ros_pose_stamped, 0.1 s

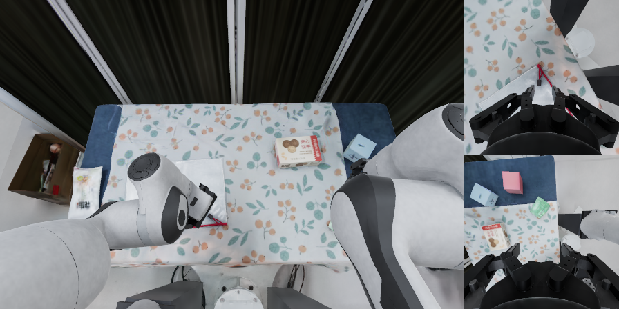R 324 -260 301, -4 0 -100, -100 4 4, 85. L 319 102 90, -10 -22 -97, -90 44 0, 38. Camera 194 -20 864, 39 5 -92, 6 -100 -3
right_pose: {position: {x: 0.3240, y: -0.2603, z: 0.3012}, orientation: {x: 0.694, y: -0.720, z: -0.015, w: 0.015}}
right_gripper: {position: 0.0850}
left_pose: {position: {x: 0.3186, y: 0.1018, z: 0.0904}, orientation: {x: 0.527, y: -0.841, z: 0.066, w: 0.104}}
left_gripper: {position: 0.0380}

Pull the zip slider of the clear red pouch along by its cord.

left_pose: {position: {x: 0.3199, y: 0.0963, z: 0.0723}, orientation: {x: 0.523, y: -0.843, z: 0.068, w: 0.108}}
left_gripper: {position: 0.0382}
